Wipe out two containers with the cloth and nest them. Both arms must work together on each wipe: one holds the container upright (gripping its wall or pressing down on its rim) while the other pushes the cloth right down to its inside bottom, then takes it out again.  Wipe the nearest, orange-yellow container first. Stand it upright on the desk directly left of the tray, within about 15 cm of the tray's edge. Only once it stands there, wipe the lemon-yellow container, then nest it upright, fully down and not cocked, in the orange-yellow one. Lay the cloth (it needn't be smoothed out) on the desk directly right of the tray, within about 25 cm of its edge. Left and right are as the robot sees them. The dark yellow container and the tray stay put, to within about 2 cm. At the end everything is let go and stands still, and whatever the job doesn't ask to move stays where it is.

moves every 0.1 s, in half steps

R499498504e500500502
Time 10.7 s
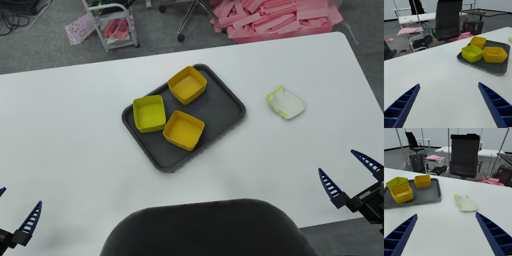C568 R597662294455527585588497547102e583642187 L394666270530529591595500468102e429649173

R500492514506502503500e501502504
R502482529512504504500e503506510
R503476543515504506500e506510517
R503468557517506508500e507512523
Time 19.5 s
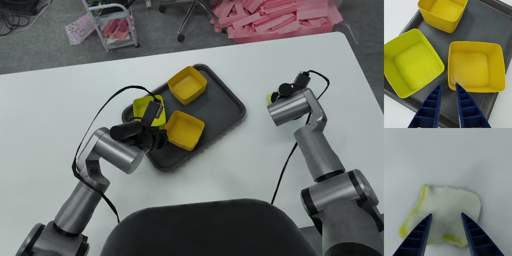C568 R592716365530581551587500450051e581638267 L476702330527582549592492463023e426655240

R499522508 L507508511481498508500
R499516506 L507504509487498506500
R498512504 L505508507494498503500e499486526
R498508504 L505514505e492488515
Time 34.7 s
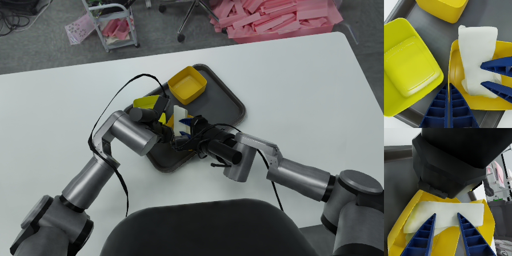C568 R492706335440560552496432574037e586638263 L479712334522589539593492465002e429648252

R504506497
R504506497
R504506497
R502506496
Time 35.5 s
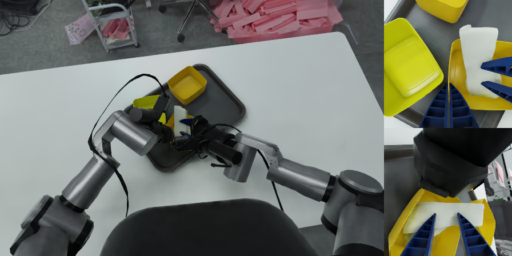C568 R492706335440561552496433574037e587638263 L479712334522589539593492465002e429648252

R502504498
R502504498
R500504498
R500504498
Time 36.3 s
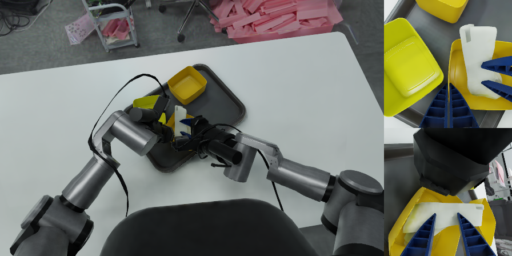C568 R493706335440561552496433574036e587638263 L479712334522589539593492465002e429648252

R501502496
R499502496
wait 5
R500506498
R500510498
R500512498
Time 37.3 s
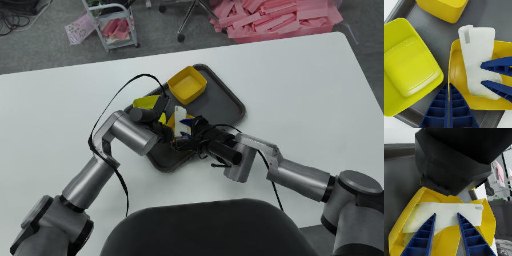C568 R492707335440560552496432574036e586638263 L479712334522589539593492465002e429648252

R500510498
R502510498
R504510497
R504510497
R504510497
R504510497
R504508497
R504508497
R504510497
R504510497
R504508497
R504508497
R504510497
R504510497
R502504500512498502500
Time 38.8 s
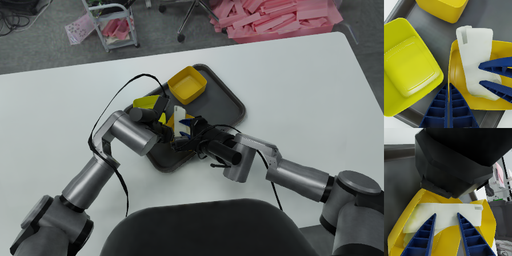C568 R492707335439559553496431572036e586639262 L479712334522589539593492465002e429648252

R500500502526496505500
R502502500516500504500
R506504501
R506504503
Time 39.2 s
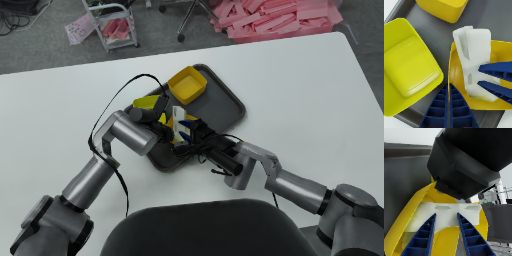C568 R491706335437553557497424565036e586643257 L479712334522589539593492465002e429648252

R506504503
R506504503
R506504503
R506504503
R506504503
R506504503
R506504503
R506504503
R506504503
R506504503
R506492503
R506480503
R506470503
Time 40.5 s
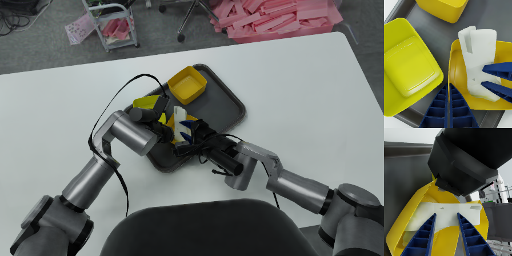C568 R493706334439554557496425567036e587643257 L479712334522589539593492465002e429648252

R499462506
R495456509502500502500
R493454509
R495452509502500500500
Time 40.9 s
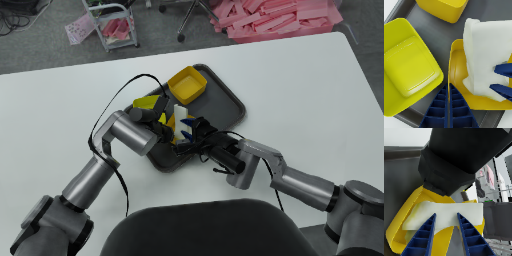C568 R493701334440556557495426567036e589640259 L479712334522589539593492465002e429648252

R495452509
R491460511 Le491494505
R495464509502502502500 L500492500e489492507
R499460510 L498486500
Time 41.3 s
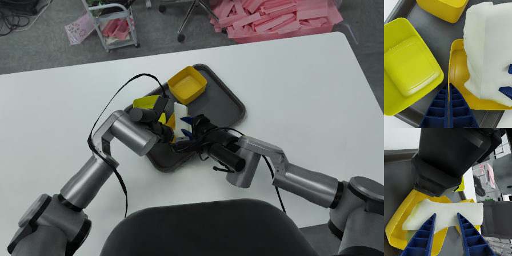C568 R494696334441557557495427568036e591638260 L478711334522590539593492465002e428648253

R496450512502502502500 L500480500
R498450512 L502476502
R497450510502502502500 L502476502
R497452510502504500500 L501476504
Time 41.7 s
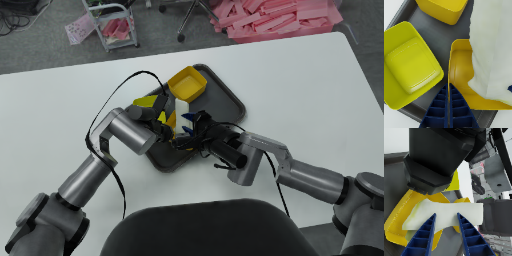C568 R495690334443559557496428570036e592635262 L478708334522590538593493465002e427647253

R495450509502502502500 L502476502
R497450510502502502500 L501476504
R498462512 L501482504
R494468511 L499490492500496498500
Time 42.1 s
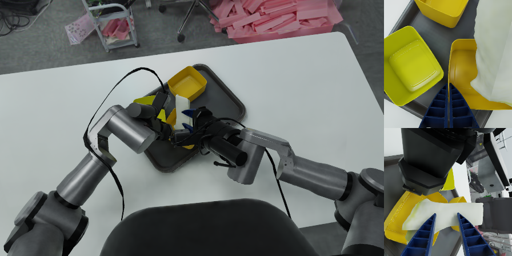C568 R495685334444560558496429570036e593633264 L478704334522590539593492465002e426646253

R498474512 L495494479
R500472514 L491500473500496500500
R500474512502500502500 L489500472500494500500
R500472512502502500500 L494500471
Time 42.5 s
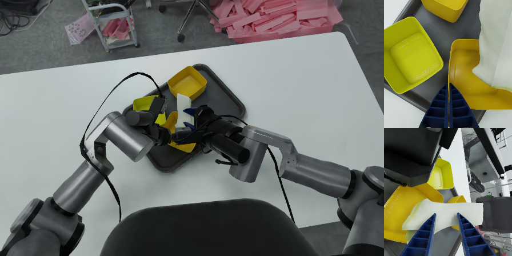C568 R497684335445560557496430571036e594631264 L477704329521589539594492468002e424648250

R500472514 L494500469500496500500
R496470514 L494500469500494500500
R498472514 L494502469
R496476512 L495502479
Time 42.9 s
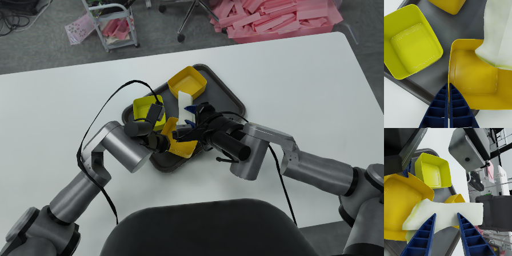C568 R497682336445561558497430571037e594630265 L476704324520589540595492471002e422650246

R497480510 L490502483500492500500
R495482507 L486500480500488500500
R493482507 L485500474498488500500
R493482507 L483500474500486500500
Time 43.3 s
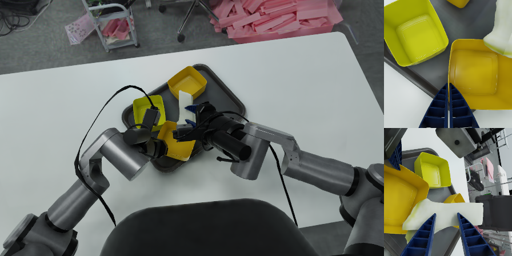C568 R498682336445561558497429571037e594630265 L472704319516590541597492479002e420651242

R493482507 L483500476500486500500
R495488505 L483502476500488500500
R496492503 L483500478500486498500
R498496502 L481500477500484498500
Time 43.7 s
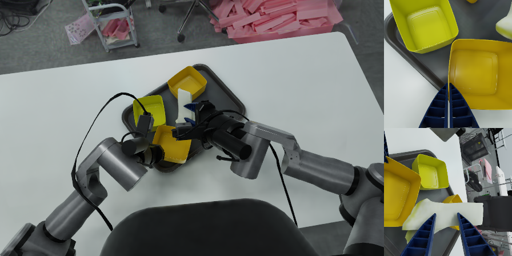C568 R497680337445559558497429570037e594630266 L469704314512590543599492489002e419653237

L479498479500484500500
L479498479500484500500
L480498481500484500500
L480500481500484500500
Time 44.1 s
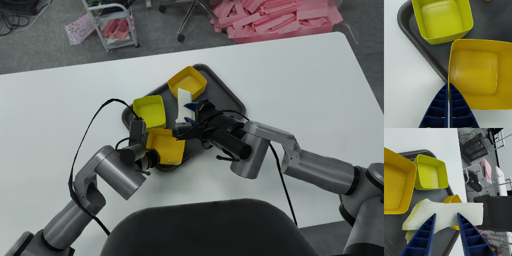C568 R497680337445559559497428570037e594630266 L464704310506590544600493501002e419655232

L480500483500484498500
L478500481500482498500
L476498483500482500500
L480498485500486500500
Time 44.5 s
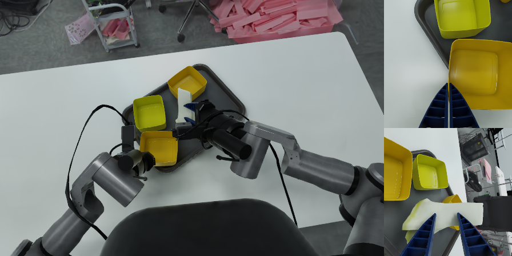C568 R497680337445559559497428570037e594630266 L459704307501590544599493513002e418656228

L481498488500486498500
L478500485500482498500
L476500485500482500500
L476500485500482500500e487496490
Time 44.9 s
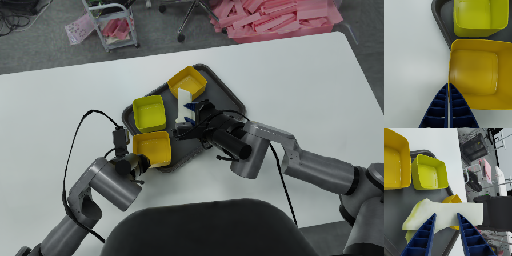C568 R497680337445559559497428570037e594630266 L454704304496590544597493525002e418656225

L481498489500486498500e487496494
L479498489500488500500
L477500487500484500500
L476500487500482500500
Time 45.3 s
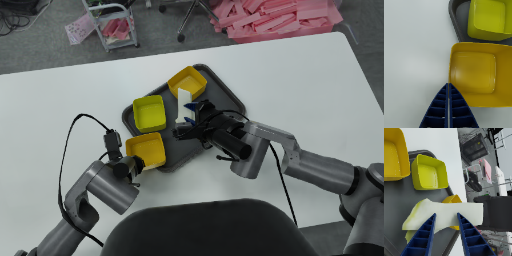C568 R497680337445559559497428570037e594630266 L449704302490590543593493535001e417656223

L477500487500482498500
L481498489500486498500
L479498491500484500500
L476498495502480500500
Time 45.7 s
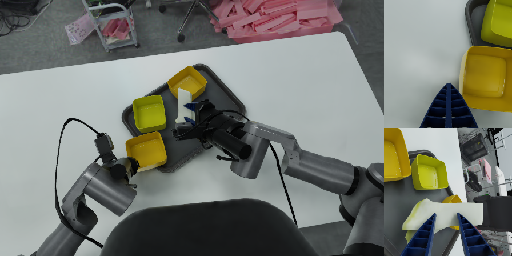C568 R497680337445559559497428570037e594630266 L444704300485590542588493547000e417656221

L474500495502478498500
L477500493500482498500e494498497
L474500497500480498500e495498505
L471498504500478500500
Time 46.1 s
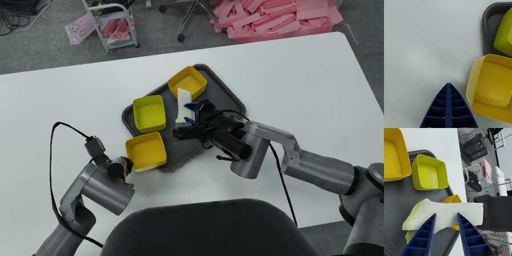C568 R497680337445559559497428570037e594630266 L439704299480590539580492559000e417657221

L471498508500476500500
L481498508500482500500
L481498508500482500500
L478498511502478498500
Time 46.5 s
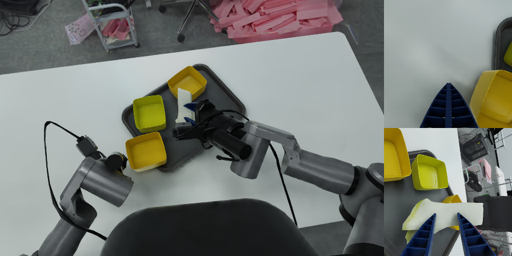C568 R497680337445559559497428570037e594630266 L434704300474590536571493570000e419657223

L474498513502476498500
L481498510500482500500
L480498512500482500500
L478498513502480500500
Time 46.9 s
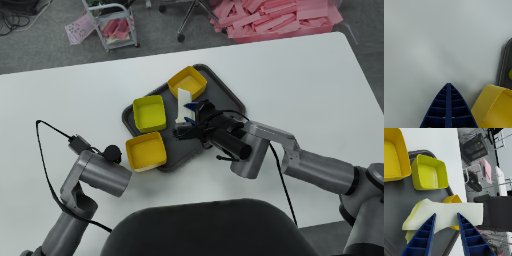C568 R497680337445559559497428570037e594630266 L429704301469590531560493580000e421658225

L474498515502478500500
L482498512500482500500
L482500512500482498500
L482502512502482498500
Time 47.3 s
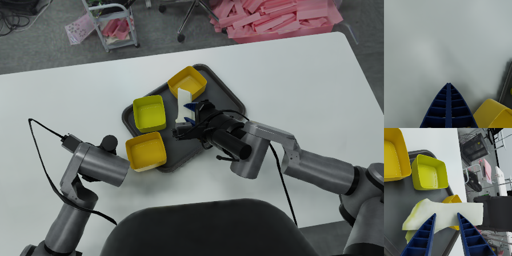C568 R497680337445559559497428570037e594630266 L424704303465590527548493587000e423657228

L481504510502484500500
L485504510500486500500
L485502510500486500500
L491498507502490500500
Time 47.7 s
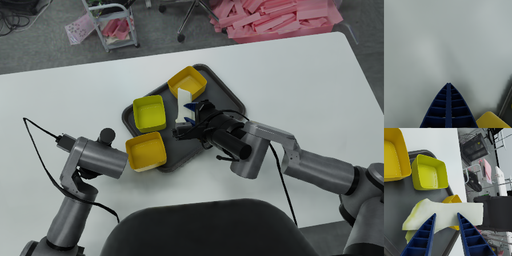C568 R497680337445559559497428570037e594630266 L421705304462590523539493592000e424657231

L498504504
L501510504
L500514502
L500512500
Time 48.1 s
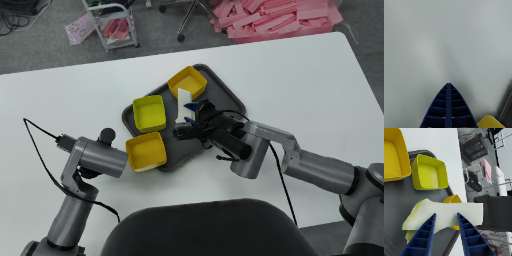C568 R497680337445559559497428570037e594630266 L420707305462589523538492592000e425657231

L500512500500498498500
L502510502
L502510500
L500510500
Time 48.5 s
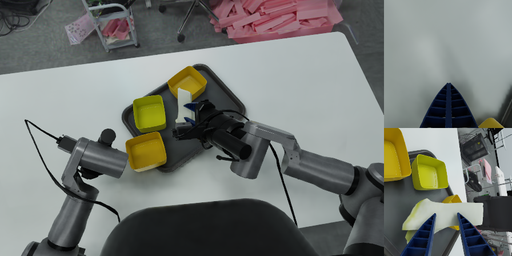C568 R497680337445559559497428570037e594630266 L420709305462590523537492592000e425658230

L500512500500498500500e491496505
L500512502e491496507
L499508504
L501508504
